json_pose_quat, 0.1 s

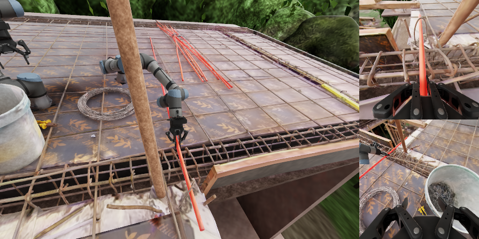R 371 -404 426, 49 2 -87, 0 -100 -2, 88. L 980 69 58, 52 -35 -78, -56 -83 -1, 21. Camera 1401 -472 796, -49 61 -62, 72 68 10
{"right": {"position": [0.371, -0.404, 0.426], "rotation": [0.012, -0.967, 0.002, -0.255], "gripper": 0.088}, "left": {"position": [0.980, 0.069, 0.058], "rotation": [0.095, 0.901, -0.278, 0.319], "gripper": 0.021}}

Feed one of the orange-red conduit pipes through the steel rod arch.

{"left": {"position": [0.980, 0.069, 0.059], "rotation": [0.095, 0.901, -0.278, 0.318], "gripper": 0.004}}
